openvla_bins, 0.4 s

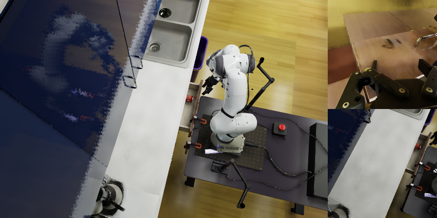R 302 -142 1981, -54 56 63, -11 70 -71, 88. Camera 1711, 0 -37 -93

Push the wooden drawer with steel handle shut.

84 123 144 113 101 150 255
